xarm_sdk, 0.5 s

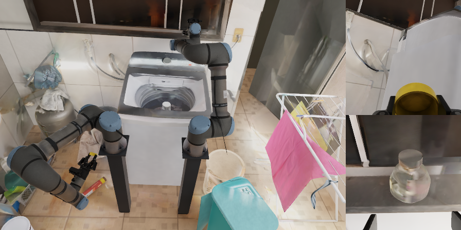R 909 -237 1184, 85 0 -52, 0 -100 1, 87. L 65 433 650, 89 -33 32, -41 -89 20, 51. Camera -937 -41 1996, 73 -4 -68, 0 -100 6
right.set_servo_cartesian([909.4, -236.7, 1184.0, 179.2, -58.3, 0.8])
right.set_gripper_position(845)
left.set_servo_cartesian([64.8, 432.5, 649.9, 31.6, -68.0, 125.8])
left.set_gripper_position(497)

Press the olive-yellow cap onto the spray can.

right.set_servo_cartesian([909.3, -236.6, 1184.0, 179.2, -58.3, 0.8])
right.set_gripper_position(850)
left.set_servo_cartesian([71.3, 432.5, 661.8, 26.8, -67.7, 129.2])
left.set_gripper_position(106)
